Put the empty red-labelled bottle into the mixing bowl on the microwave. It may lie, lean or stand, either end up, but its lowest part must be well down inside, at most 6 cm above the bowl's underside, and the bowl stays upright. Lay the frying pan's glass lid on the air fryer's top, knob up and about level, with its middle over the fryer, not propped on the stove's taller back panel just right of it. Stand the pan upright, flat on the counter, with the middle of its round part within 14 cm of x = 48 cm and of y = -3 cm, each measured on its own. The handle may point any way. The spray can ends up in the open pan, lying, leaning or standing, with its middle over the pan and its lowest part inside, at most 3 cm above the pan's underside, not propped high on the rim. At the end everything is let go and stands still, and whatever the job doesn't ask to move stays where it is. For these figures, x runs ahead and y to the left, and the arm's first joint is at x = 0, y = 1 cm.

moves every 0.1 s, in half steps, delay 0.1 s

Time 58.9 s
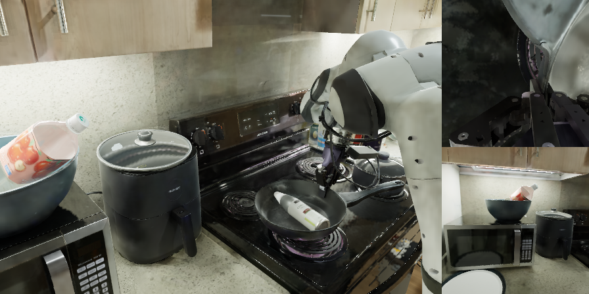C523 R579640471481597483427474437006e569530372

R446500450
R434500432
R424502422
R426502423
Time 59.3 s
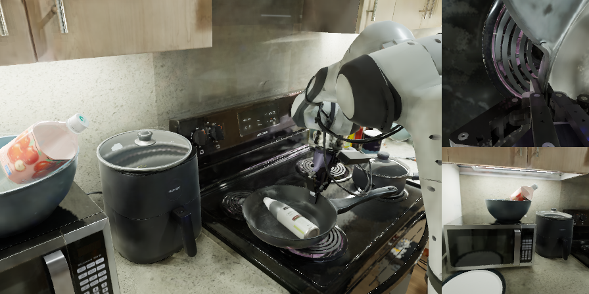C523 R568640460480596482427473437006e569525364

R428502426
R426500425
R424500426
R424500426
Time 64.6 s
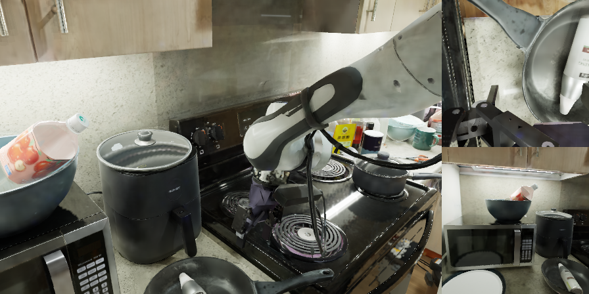C523 R517635405480596483427474437089e589512332

hold
hold
hold
hold
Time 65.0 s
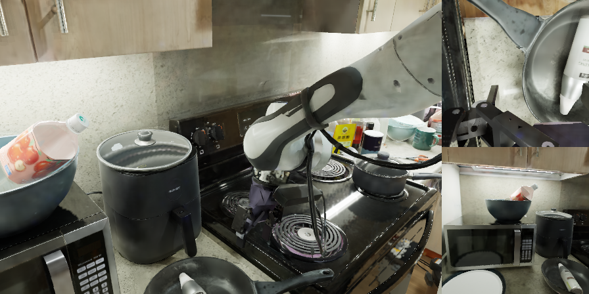C523 R517635405480596483427474437089e589512332

hold
hold
hold
hold
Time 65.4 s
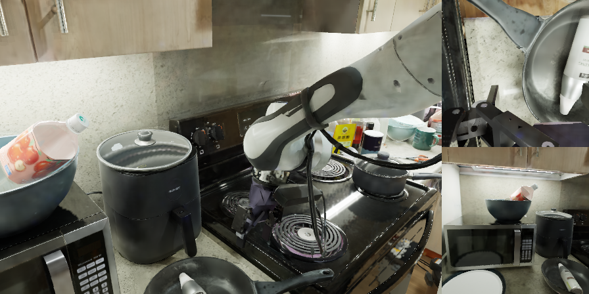C523 R517635405480596483427474437089e589512332

done
